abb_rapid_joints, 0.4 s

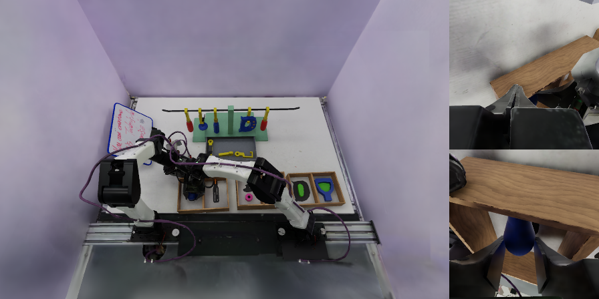R joints 65 131 106 -50 -10 64, 148 163 31, -5 30 -95, 3 -95 -30, 35. L joints -1 95 55 -47 35 -4, 243 203 53, 3 -57 -82, 2 -82 57, 0. Camera -165 7 950, 52 1 -86, 0 -100 -1
T_ROB_R: MoveAbsJ [64.9,131.3,105.7,-50.1,-9.7,64.4], vmax, fine, tool0;
T_ROB_R: g_MoveTo 35.3;
T_ROB_L: MoveAbsJ [-1.1,95.2,54.8,-46.9,34.7,-4.1], vmax, fine, tool0;
T_ROB_L: g_MoveTo 0.0;

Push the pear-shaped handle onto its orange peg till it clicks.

T_ROB_R: MoveAbsJ [65.3,131.2,105.1,-49.4,-9.5,64.7], vmax, fine, tool0;
T_ROB_R: g_MoveTo 0.0;
T_ROB_L: MoveAbsJ [-1.0,97.5,57.9,-47.1,34.3,-5.0], vmax, fine, tool0;
